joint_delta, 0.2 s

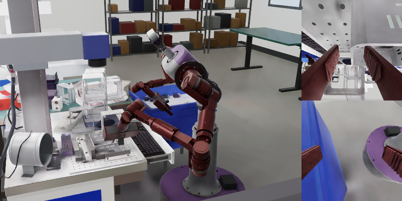R joints 151 -32 -121 -116 93 127 -124, 158 -411 -83, -73 2 -69, 7 100 -4, 92. L joints 7 30 -51 -116 -94 64 -144, 538 302 58, 17 -68 -71, 97 25 -1, 37. Base. Camera 501 1870 841, -8 -94 -34, -100 9 0

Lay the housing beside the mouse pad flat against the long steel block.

L497475471502461521516499 B500500500
